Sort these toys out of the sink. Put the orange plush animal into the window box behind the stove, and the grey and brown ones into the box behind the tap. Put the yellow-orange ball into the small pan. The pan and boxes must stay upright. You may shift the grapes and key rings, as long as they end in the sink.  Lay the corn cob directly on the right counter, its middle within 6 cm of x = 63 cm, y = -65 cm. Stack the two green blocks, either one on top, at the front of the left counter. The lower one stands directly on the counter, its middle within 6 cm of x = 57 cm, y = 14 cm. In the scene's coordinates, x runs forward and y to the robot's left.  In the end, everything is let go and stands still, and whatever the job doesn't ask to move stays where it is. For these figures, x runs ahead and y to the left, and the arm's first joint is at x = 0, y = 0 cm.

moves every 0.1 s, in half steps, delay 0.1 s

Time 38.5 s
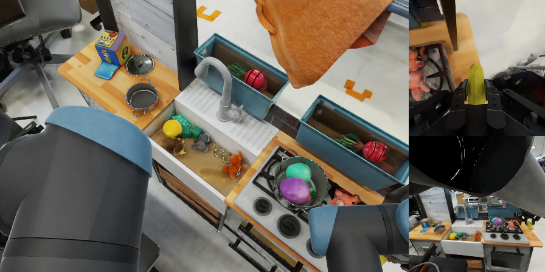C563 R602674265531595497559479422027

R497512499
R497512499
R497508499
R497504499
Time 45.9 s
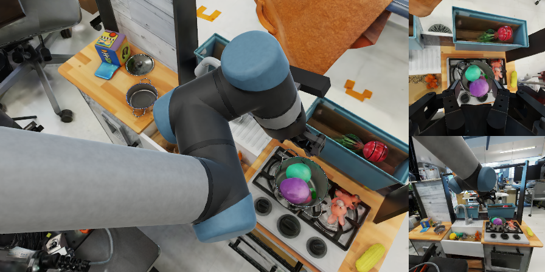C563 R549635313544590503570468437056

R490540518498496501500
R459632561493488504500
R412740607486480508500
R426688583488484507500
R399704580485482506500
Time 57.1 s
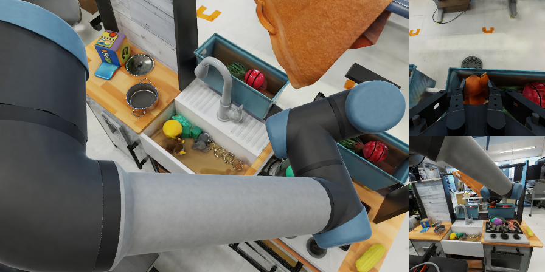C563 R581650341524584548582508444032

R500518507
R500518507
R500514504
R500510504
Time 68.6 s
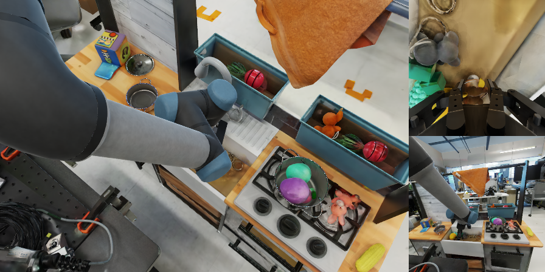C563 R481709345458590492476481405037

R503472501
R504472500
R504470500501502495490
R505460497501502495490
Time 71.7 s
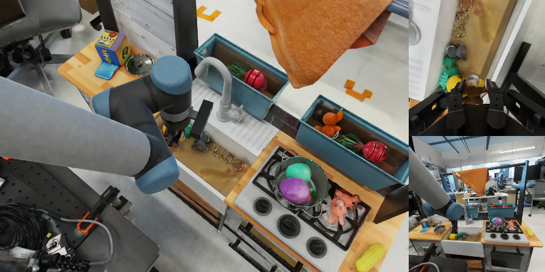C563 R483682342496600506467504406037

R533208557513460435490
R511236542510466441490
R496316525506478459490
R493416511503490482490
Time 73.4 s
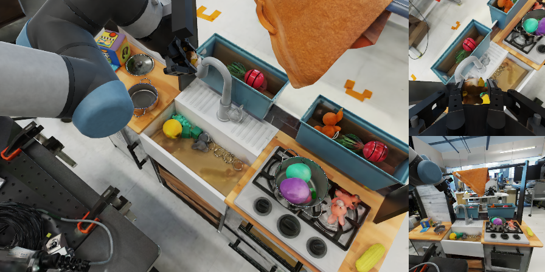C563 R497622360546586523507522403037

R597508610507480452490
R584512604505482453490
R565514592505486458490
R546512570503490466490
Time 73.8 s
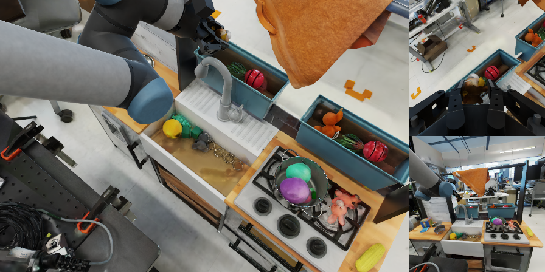C563 R514624378565569532525521405037

R526508545503494477490
R511504519501498490490
R503502505
hold
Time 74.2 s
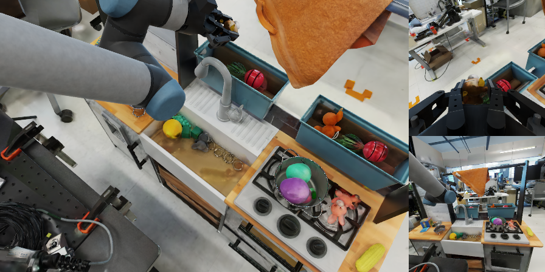C563 R518625386572559536531519407037

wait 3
R498510504494494506490
R497520506489490513490
R496528509485486518490
R499524510485488518490
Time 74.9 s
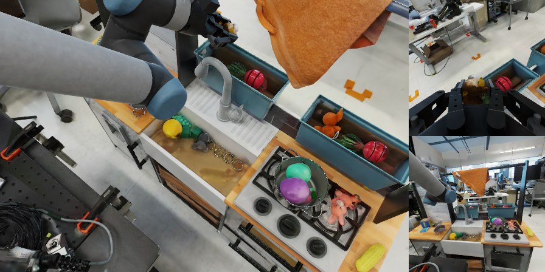C563 R518628387568564536534516407037

R499522510485488518490
R499518510487488517490
R498518508487488517490
R498516508489488516490
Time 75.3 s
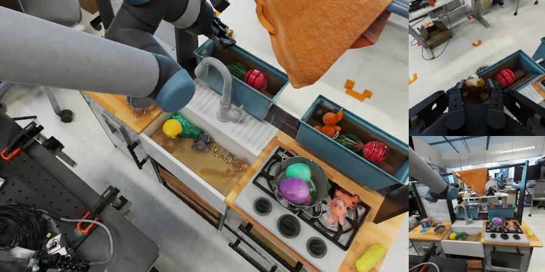C563 R517634389557575534539512409037

R500520507487488517490
R500524507487486517490
R500528507485486518490
R500524507489490516490
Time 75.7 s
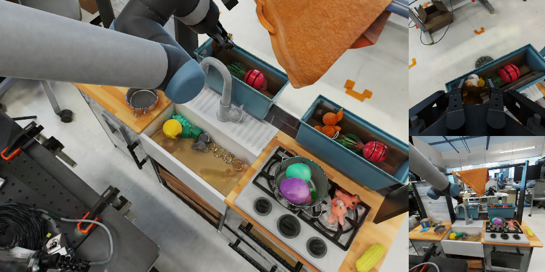C563 R516638390547583532544509411037

R500526507490492515490
R499528505490492515490
R499534505489490516490
R500526504491490512490
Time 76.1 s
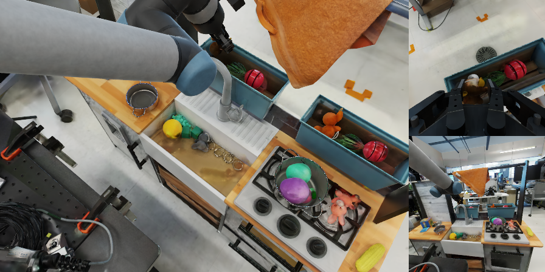C563 R515643392535590527550507414037

R500528504492492510490
R500528504493492509490
R500534504493494511490
R500528504493494509490
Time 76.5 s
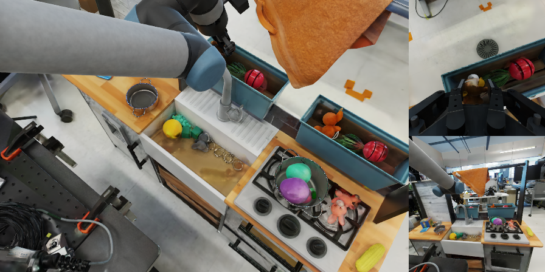C563 R515648393528593524554506416037

R501522502496496505490
R503518501498498504490
R500516500
R503516501
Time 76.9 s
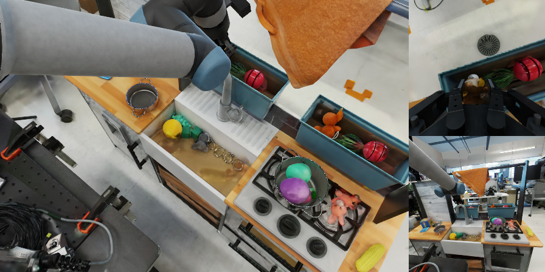C563 R515652393524595522556506417037

R502512499
R502508499
R500502500500500500530
R500502500500500500530
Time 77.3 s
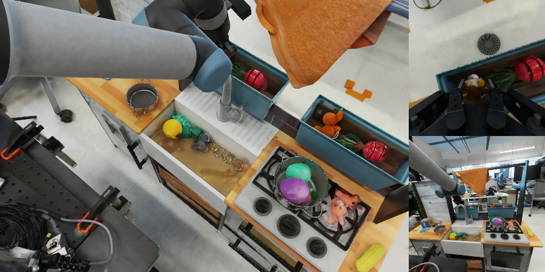C563 R515654393523595522555506417037

R502502499500500500530
R501502497500500500524
R499502498500500500513
R500500500
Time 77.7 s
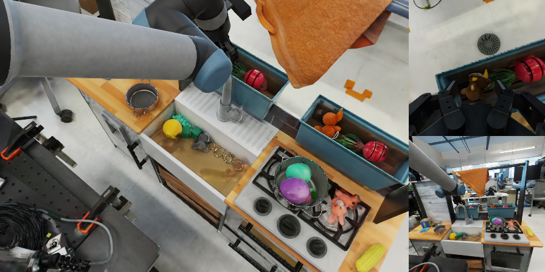C563 R515654393523595522555506417066

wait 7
R498488497502502499500
R497476495506504499500
R496466493510504497500
R497466495510504497500
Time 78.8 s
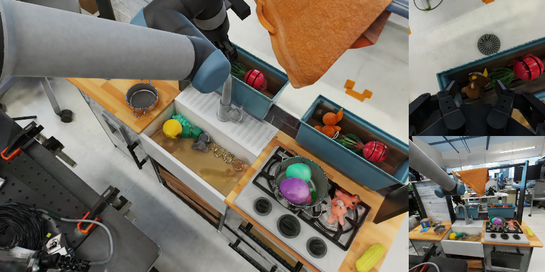C563 R515652393524594524554507416067

R498464492510506494500
R498462492515510494500
R498460489518512492500
R498462492517510493500
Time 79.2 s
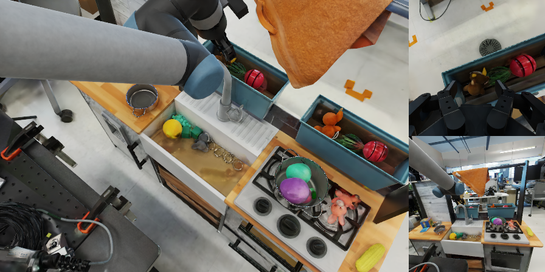C563 R514647391528591529551512415067

R498462489517510493500
R498462489519512493500
R497462488521514492500
R498462489520514491500
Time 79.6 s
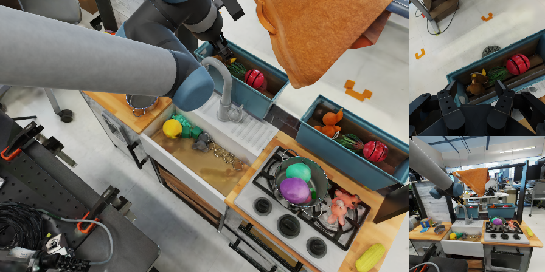C563 R513642390534587537546519413067

R498460489520512491500
R498460489523512491500
R497460488523514491500
R497462488523514491500
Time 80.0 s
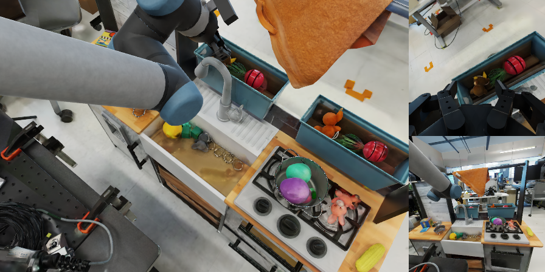C563 R513637388541579545540528413067

R497462488522514490514
R497462488523514491514
R496462486523516491513
R498462485524516490500
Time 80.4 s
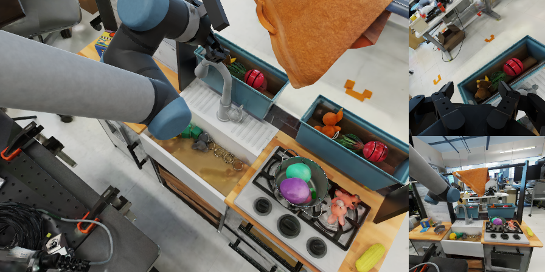C563 R512631386550570551535538414080

R499472491515510494500
R500484496507504496500
R502494499
R502494499
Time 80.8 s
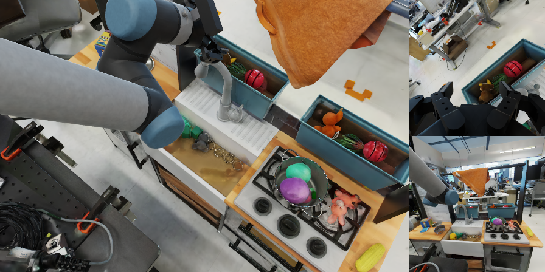C563 R512628384555564554531544416080

R502494499
R500496500
R500496500
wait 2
R488500488497502506500
R454504457492504521500
R408508417484510540500
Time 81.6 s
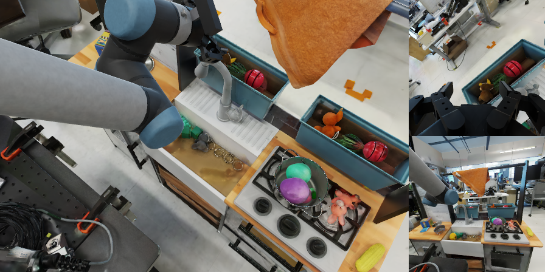C563 R510628383553566553530544415080

R369512387479512552500
R362512386479514552500
R392510415485510537500
R446504460494506517500
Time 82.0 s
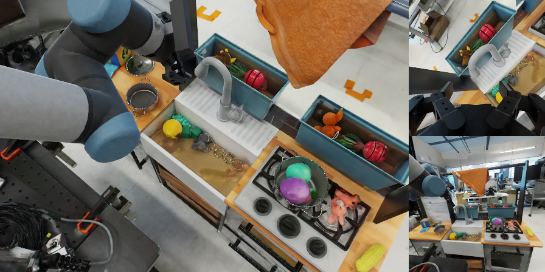C563 R489630365535585540511539409080

R487502489
hold
hold
hold
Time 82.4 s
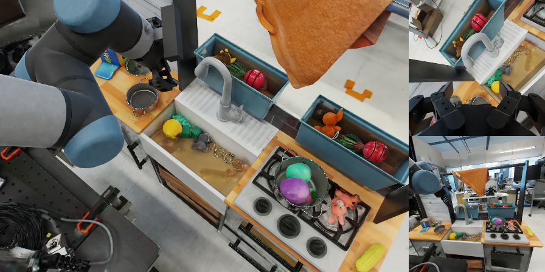C563 R485630362531587539508538408080

R500530500499502505500
R502598499491504517500
R500688496486508531500
R488756488480512542500
R470780476478514545500
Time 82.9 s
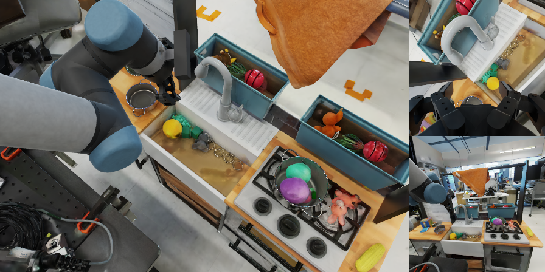C563 R485651361522592533501533406080

R457752470479514540500
R462676474487510529500
R479582487494506513500
R495522496
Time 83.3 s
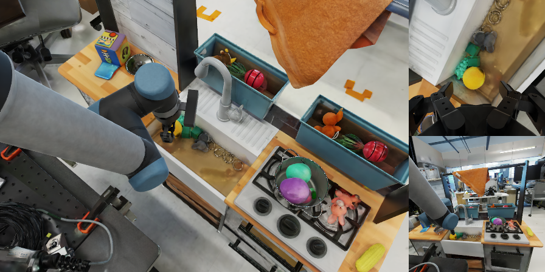C563 R478691357502598522487522403080

hold
hold
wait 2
R497512506504496507500
R494522510508496514500
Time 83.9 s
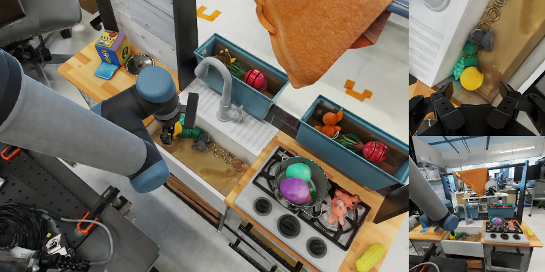C563 R478692356502598521487521403080

R493530516510494517500
R493526511509496516500
R494528510508496509500
R494528510507498508500
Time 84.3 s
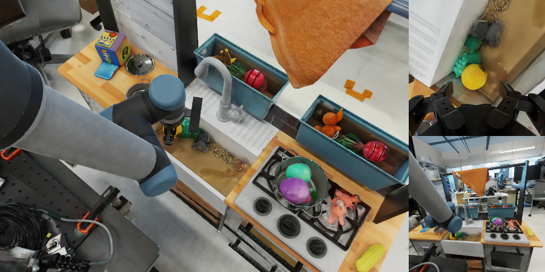C563 R477697359492596526487525404080

R495532512504498507500
R494526510503498505500
R495528507502498503500
R494530510
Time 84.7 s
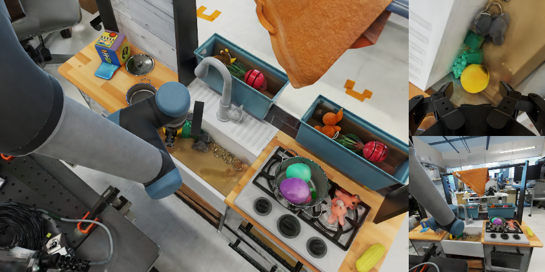C563 R476702360488595529487527405080

R494534510502498503500
R494528510
R495520507
R495516507
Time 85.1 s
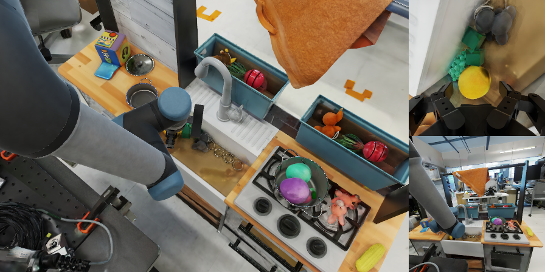C563 R475707362486595530488528405080

R495516507
R495518507
R497516506
R497516506
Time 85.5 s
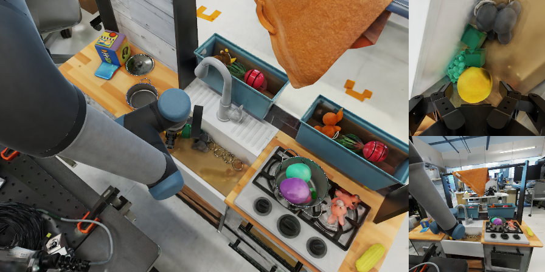C563 R475710363486595530488528405080

R499510505
R498506504
R498502501501500502460
R497502502501500502460
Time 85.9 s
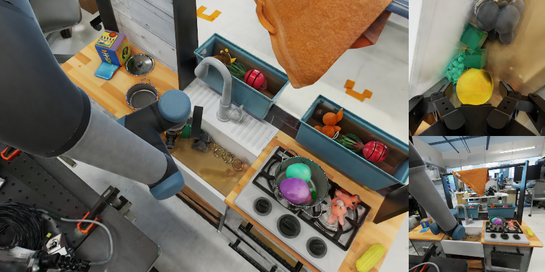C563 R475711363486595530488528405080

R497502502501500502460
R498502501500500500460
R497498499500500500460
R499498498500500500460
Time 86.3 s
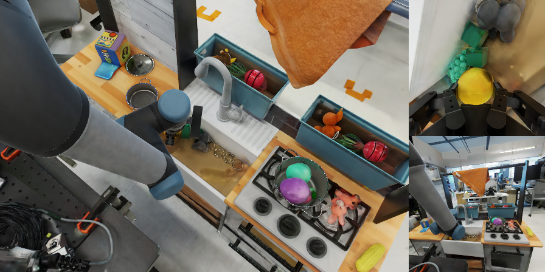C563 R474710364486594530488529405051

R499498498500500500460
R499496498500500500460
hold
hold
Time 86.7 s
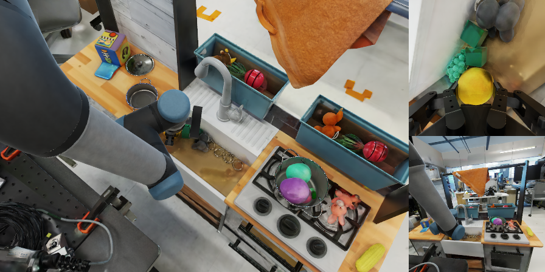C563 R474710364486594530488529405051

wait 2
R502492499
R502486499
R502476496
R501470495
R503466494
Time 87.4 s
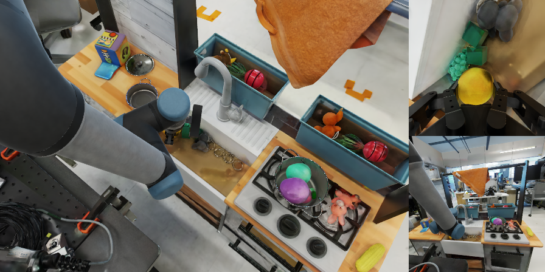C563 R474708363486594530488529405051

R501470495
R503470494499498498490
R500470493
R502466492
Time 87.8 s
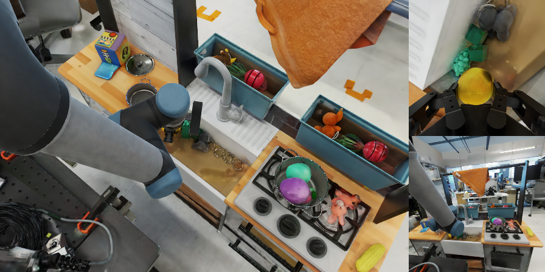C563 R474702362486594530488528405051

R501470495
R501470495499498498490
R499470494498496497490
R498466492496496498490
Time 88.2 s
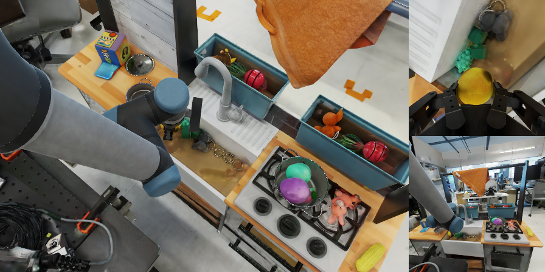C563 R475697361487595529489528405051

R499470494
R497470495496496498490
R496470493498496497490
R496468493497494495490
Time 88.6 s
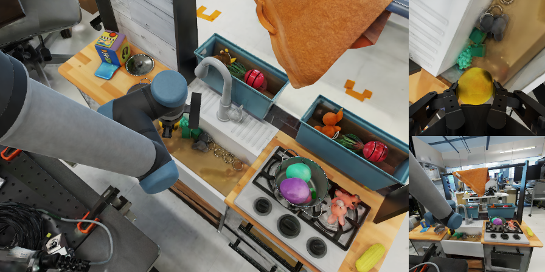C563 R474691360487595527492526404051

R497472495498496497490
R494472494495494496490
R491470493495494496490
R489468493494492494490
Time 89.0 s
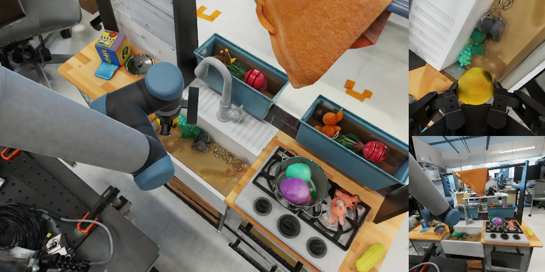C563 R474686358489596525495524403051

R491472493496494493490
R490472494495492491490
R489472493493490492490
R487470494492488491490
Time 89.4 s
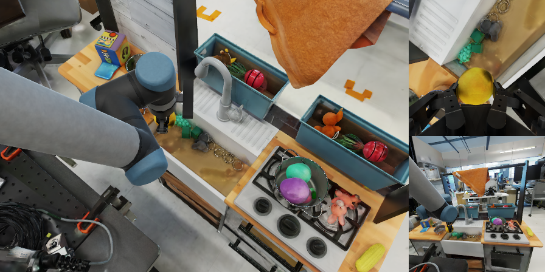C563 R472681357492597521500521402051

R487474494493490492490
R485474495492488491490
R482476492491488489490
R479474492490484487490
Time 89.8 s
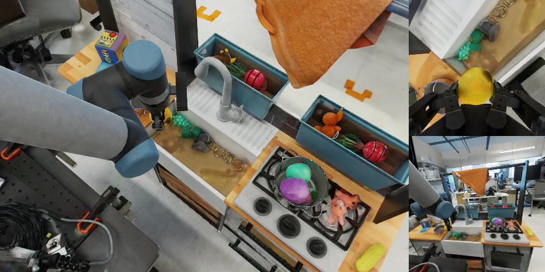C563 R470677356496598517507517402051

R480478493491486489490
R489486497494492494490
R496494500
hold
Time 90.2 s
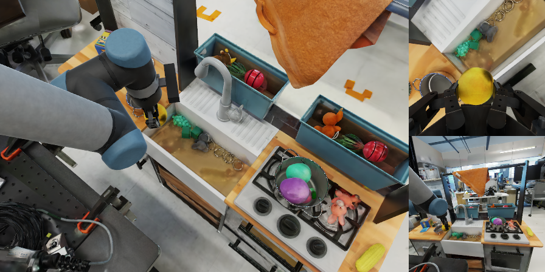C563 R467673354501599511516511402051

hold
hold
R485498534497484499490
R450496604489452497490
R411492665481424495490
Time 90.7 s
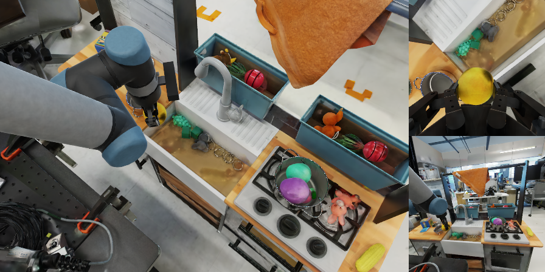C563 R466673358501599510521510403051

R407494654481428495490
R444498582489460497490
R482504520496488500490
R499506498
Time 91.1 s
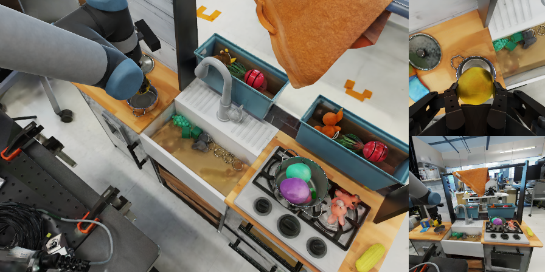C563 R453671380502600501554500416051

R500504500
R500504500
R500506500
R500504500
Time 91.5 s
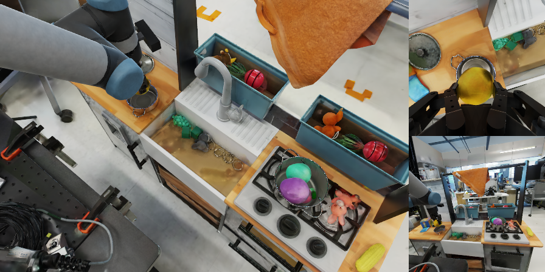C563 R453671380501600501554500416051

hold
hold
hold
R500504500500514500490
R500506500502528499490
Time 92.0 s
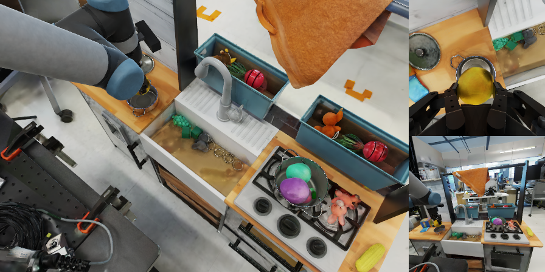C563 R453672380501600501553500415051

R500508500502538499490
R500508500501538497490
R497512499499538498490
R497514499500538500490
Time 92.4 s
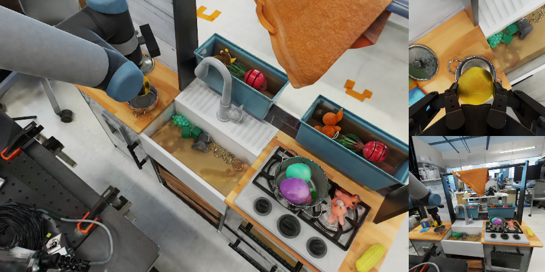C563 R453673380502600501534500406051

R497514499500538500490
R500514500500538500490
R501520502500526500490
R501528502502512499490
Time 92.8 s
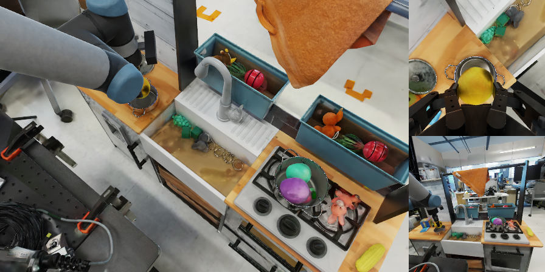C563 R453675379503600500511500401051

R501534502
R500526500500502500490
R499520498
R500516500
